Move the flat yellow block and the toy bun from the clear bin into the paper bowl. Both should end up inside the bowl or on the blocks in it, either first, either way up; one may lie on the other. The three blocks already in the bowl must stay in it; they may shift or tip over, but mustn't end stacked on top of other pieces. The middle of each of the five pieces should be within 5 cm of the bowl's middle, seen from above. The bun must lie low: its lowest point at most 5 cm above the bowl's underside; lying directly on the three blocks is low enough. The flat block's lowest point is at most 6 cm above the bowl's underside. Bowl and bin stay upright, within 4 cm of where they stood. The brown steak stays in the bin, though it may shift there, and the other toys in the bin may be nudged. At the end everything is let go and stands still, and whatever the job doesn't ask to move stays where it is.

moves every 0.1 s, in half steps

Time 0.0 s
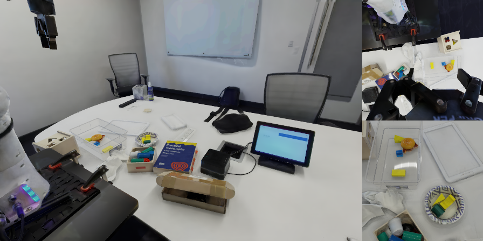C527 R378513426489599490426498567088e356453316

R502528512
R505556524502498498500
R505560526
R506574529
R506580531504496497500
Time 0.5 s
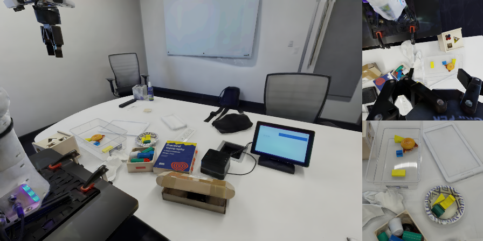C527 R379521429489599490426499567088e357452318

R507586537504494497500
R503568528504494497500
R503570528504494497493
R504572532504496497493
R507582535506496497495
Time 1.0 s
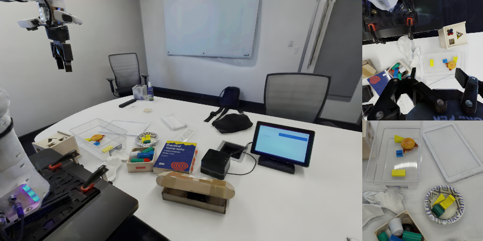C527 R381536435491599492424499565081e359450324

R505566527
R505570527504494497500
R506574531504494497500
R507584535504494497500
R505566527
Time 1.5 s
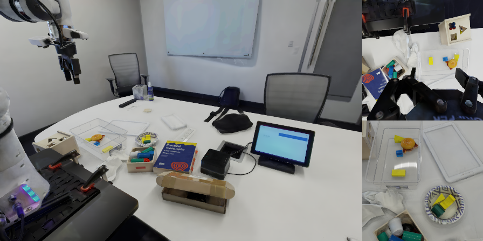C527 R381550441493600494423498564082e362448332

R508570529502496498495
R512572532503494495495
R513582536503494495500
R514566528501494496500
R514570528501496496500
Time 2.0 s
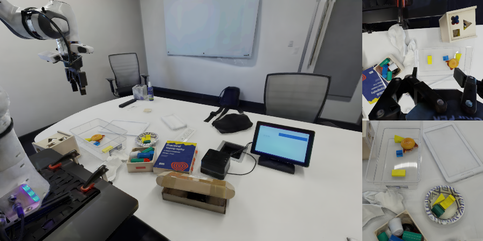C527 R382563446493600495422498563077e366446343

R517574533503496495500
R517584537503496495500
R514568528
R514572530501498496495
R513574534503498495495
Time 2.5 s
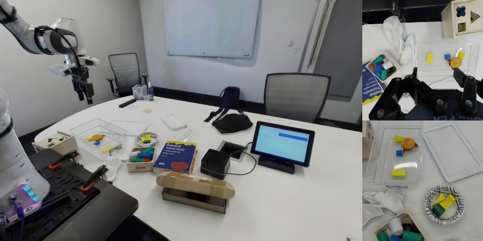C527 R383575451494600496420498561076e371446353

R514582540503498493500
R510564533
R509570535
R509572539504500497500
R511582545504498497500
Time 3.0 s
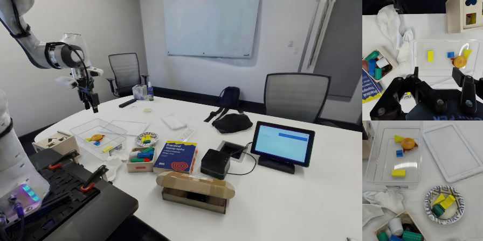C527 R385588456497600497419500559072e377448366

R507566537
R507572537502500500495
R511576539504500497495
R513586538
R510570531
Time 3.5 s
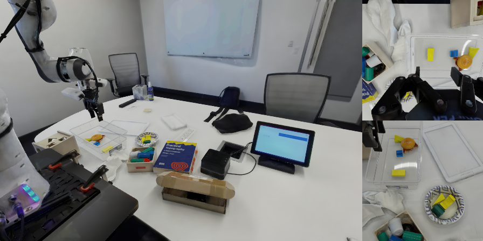C527 R386602460499600498418500558067e385453380

R506574529502500500500
R506578531
R506588533504500497500
R505572527
R503576526
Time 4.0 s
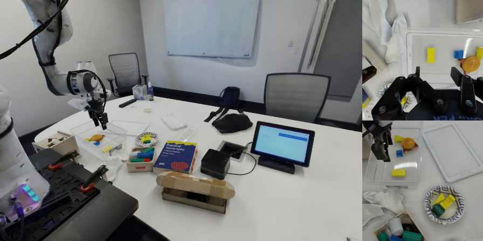C527 R387618463499600499418500557067e390462393

R505580524
R506582523
R506572521
R506564519
R506554519
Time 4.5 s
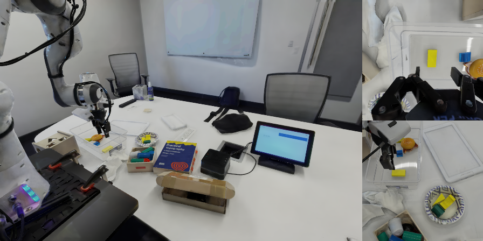C527 R387630465498600499418499557067e391471403

R505544517
R505538515
R505530513
R507524513
R507522513
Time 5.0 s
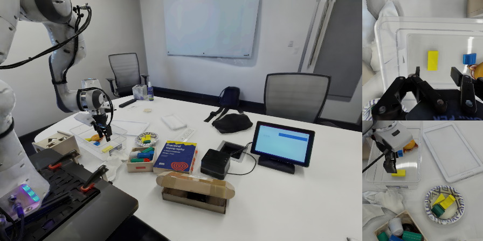C527 R387638465498600499418499557067e391476408

R506520511
R506520511
R504516511
R504510511
R506506509
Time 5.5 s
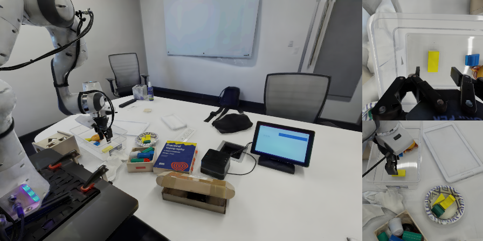C527 R387641466498600499418499557067e391479410

R506502509
R506500509
R506498509
R505498507
R503498506
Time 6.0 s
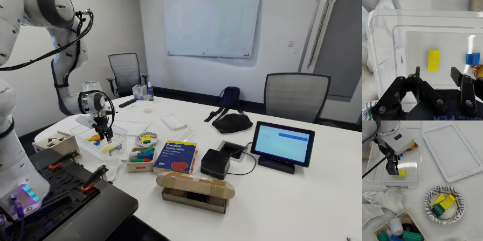C527 R387641467499600499418500557067e391479410

R503500504
hold
hold
hold
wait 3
R494528499
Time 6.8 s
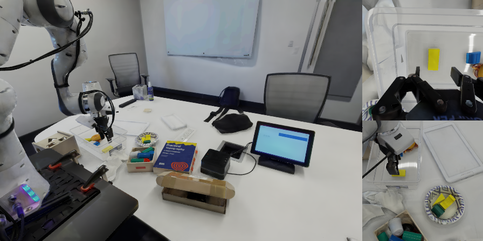C527 R387641467500600500418500557067e390479410

R489558498
R489572498
R492576500
R496566503
R501554506
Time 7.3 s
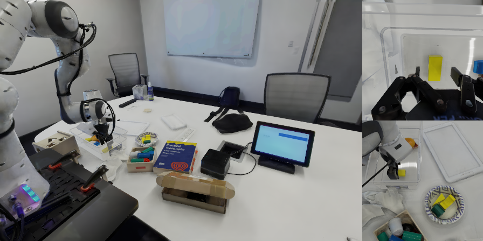C527 R386653466500600499418500557067e389488416

R502534508
R501518506
R501506506
R501500504
hold
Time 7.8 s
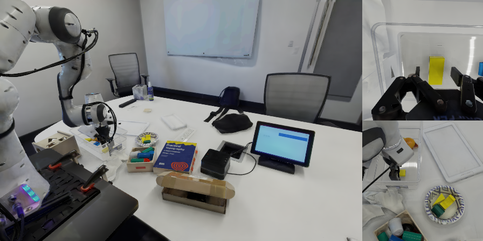C527 R386656466500600500418500557067e389492418

hold
R500498500500500500460
R500498500500500500460
R500498500500500500460
R500498498500500500460
